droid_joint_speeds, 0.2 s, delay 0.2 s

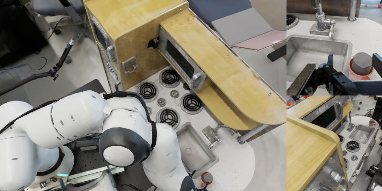R joints -17 63 -35 -112 123 97 28, 504 -359 110, 87 25 -43, 26 -96 -2, 68. Camera 231 -318 1149, 23 38 -90, 86 -51 0

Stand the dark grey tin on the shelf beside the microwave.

[-0.06, 0.07, 0.02, 0.07, 0.02, -0.02, 0.00, 0.23]
